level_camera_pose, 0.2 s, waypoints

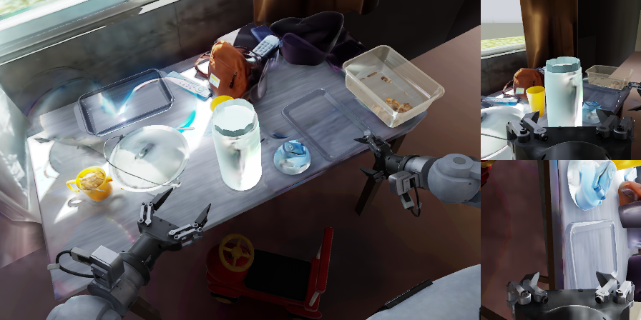R 268 842 567, -43 60 67, -23 -79 56, 90. L -150 627 335, 43 27 86, 90 0 -44, 89. Camera 857, -6 83 56, 100 8 0
R567710392457560567477421556090 L462657334543527586590500456089

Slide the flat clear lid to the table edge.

R567712392458561568474421555090 L462657334543527586590500456090
